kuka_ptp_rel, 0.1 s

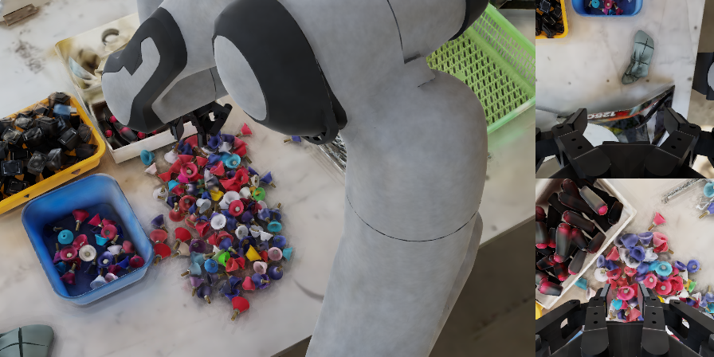R joints 29 5 -25 -148 4 152 6, 443 -203 93, -1 0 -100, -77 -64 0, 31. L joints 0 -41 -1 -154 1 113 44, 332 232 307, 2 2 -100, -100 -1 -2, 85. Camera -228 57 1093, 46 -27 -85, -50 -87 0

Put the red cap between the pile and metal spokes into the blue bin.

R: PTP_REL {A1 -1.04, A2 0.49, A3 -0.72, A4 0.21, A5 0.54, A6 0.30, A7 0.50}
R: GRIP(31.1)
